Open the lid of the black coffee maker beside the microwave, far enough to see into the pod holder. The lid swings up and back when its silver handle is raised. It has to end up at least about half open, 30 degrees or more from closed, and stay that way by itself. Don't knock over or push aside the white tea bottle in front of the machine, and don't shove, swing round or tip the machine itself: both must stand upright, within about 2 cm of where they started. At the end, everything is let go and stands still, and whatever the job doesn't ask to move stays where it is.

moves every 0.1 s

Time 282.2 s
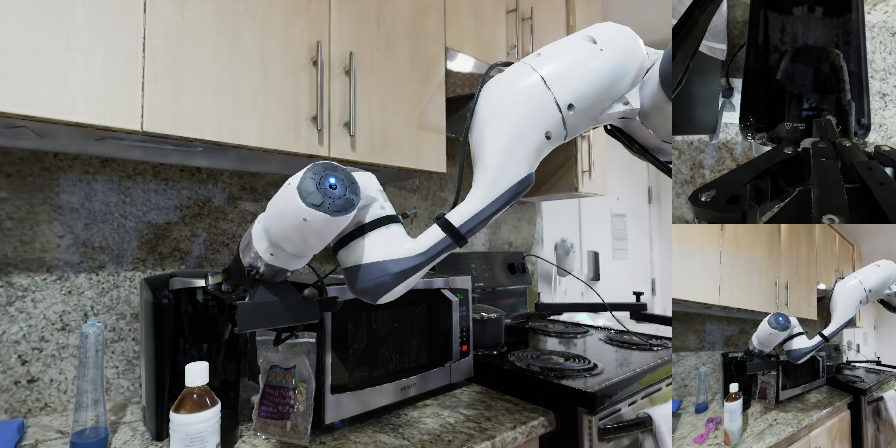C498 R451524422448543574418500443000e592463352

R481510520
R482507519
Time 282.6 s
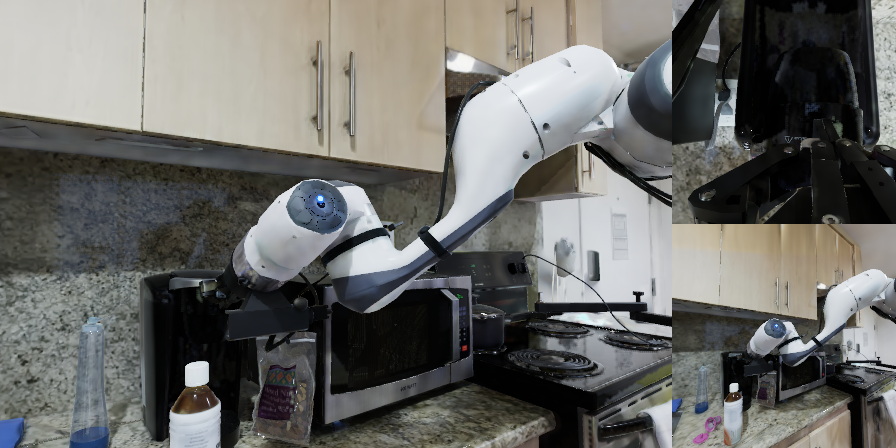C498 R447526427448541575418499443000e589467355

R491488507
R494483504
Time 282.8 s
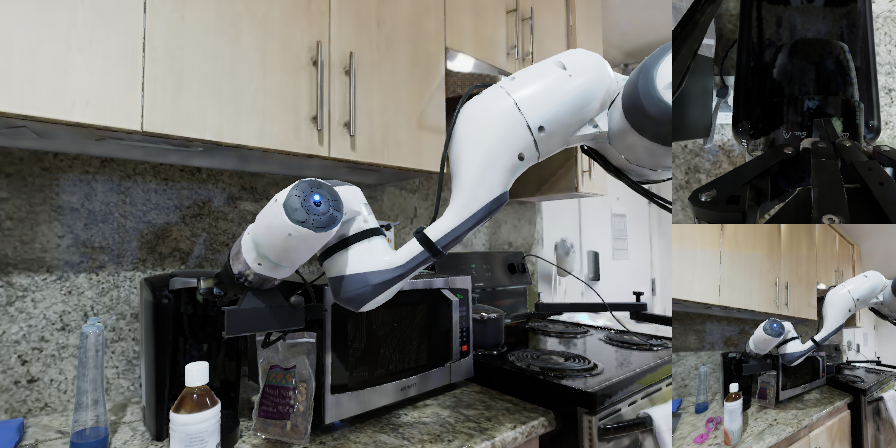C498 R445525428447540575418498443000e588468356

R496477502
R498474501
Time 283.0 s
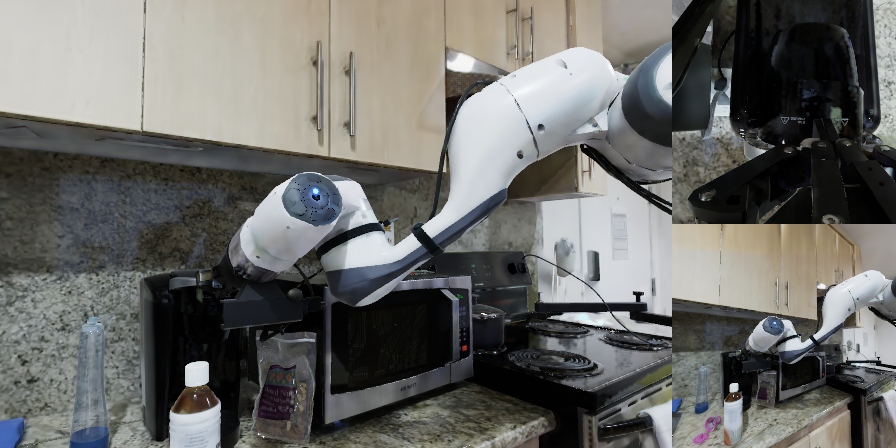C498 R445522428447540575418498443000e588468356

R497469504499499497500
R495463508498499496500
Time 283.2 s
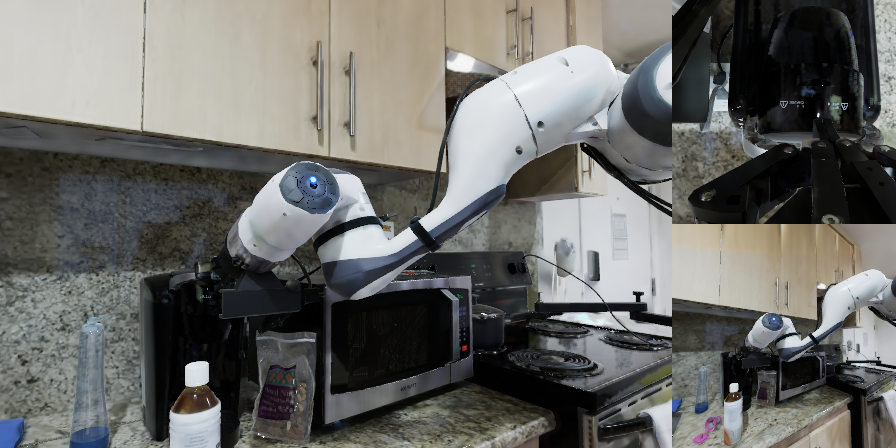C498 R444519429447540575418498443000e588468356

R492461512497499496500
R490462515496499495500
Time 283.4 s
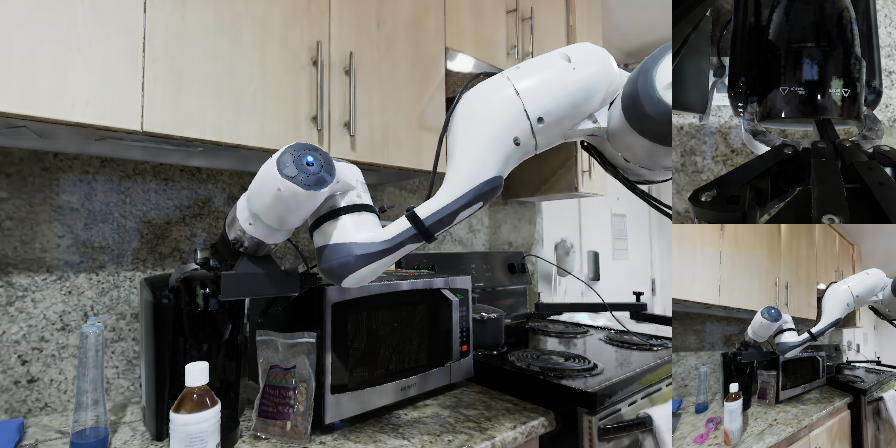C498 R443513431448542574418498443000e588468356

R487464519497499496500
R485467521497499496500
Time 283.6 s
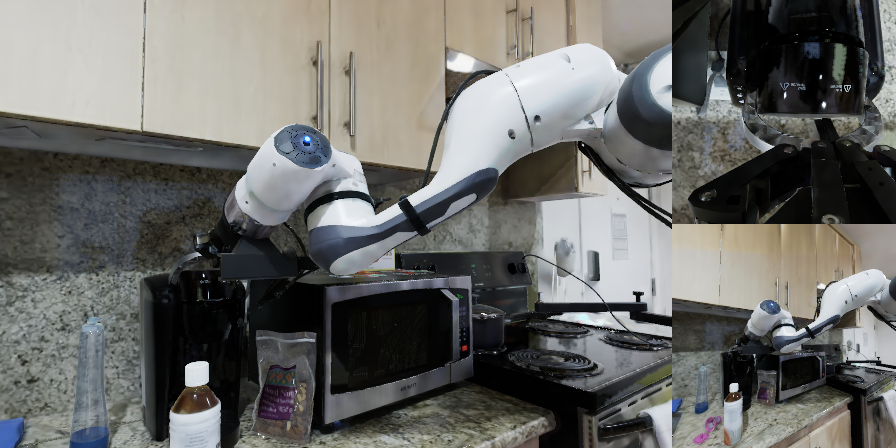C498 R441508433448544573418498442000e587469357

R483470523497500496500
R482473524497500496500
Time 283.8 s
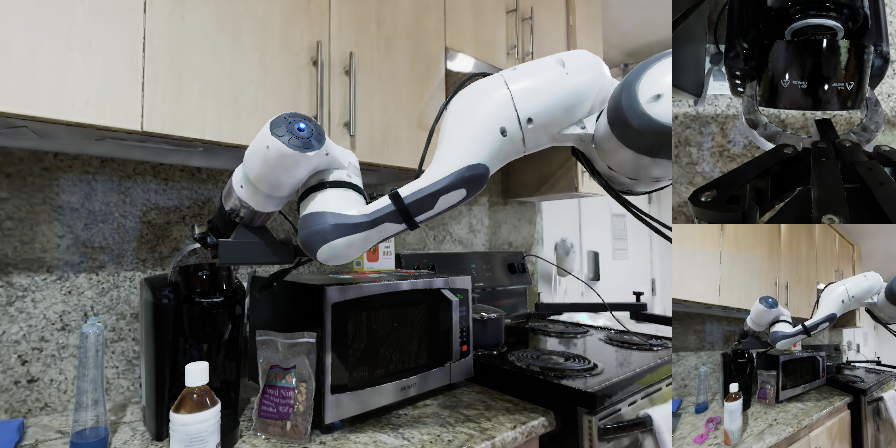C498 R440504436448546572418498442000e586471359

R480475525497500496500
R479477526497500496500
